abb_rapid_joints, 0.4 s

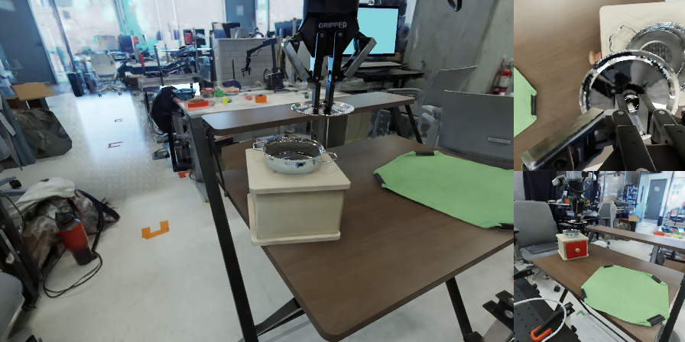R joints 0 29 21 -100 -14 127 46, 627 211 214, 0 -1 -100, 32 95 0, 17. Camera 270 452 300, 84 -30 -46, -35 -94 -2
MoveAbsJ [0.4,28.7,20.8,-99.9,-14.1,126.9,46.0], vmax, fine, tool0;
g_MoveTo 17.4;

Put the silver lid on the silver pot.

MoveAbsJ [3.0,31.4,19.8,-96.3,-14.0,125.7,51.6], vmax, fine, tool0;
g_MoveTo 0.1;
